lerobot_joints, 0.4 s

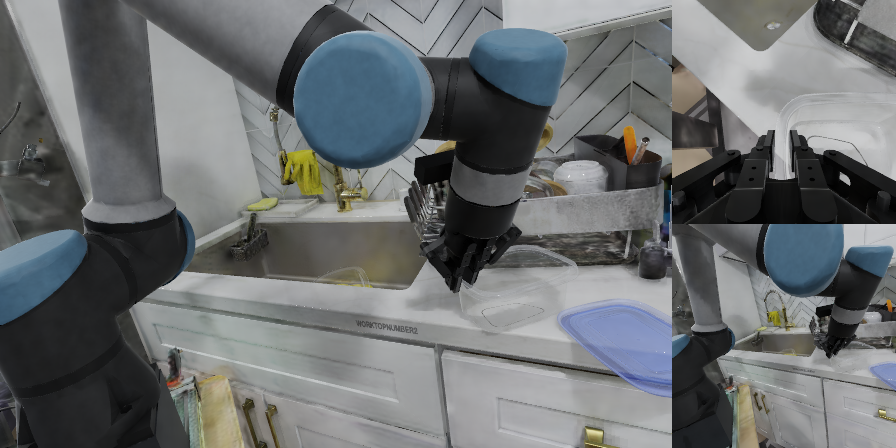R joints -220 -75 116 -118 -69 -123, 488 -115 72, 6 42 -91, 99 -16 0, 14. Camera 190 -485 320, 32 90 -30, 90 -39 -18
{"j1.pos": -219.9, "j2.pos": -74.7, "j3.pos": 116.2, "j4.pos": -117.9, "j5.pos": -68.5, "j6.pos": -123.5, "grip.pos": 16}

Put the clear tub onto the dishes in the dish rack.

{"j1.pos": -219.3, "j2.pos": -82.6, "j3.pos": 112.2, "j4.pos": -108.1, "j5.pos": -67.3, "j6.pos": -117.2, "grip.pos": 0}
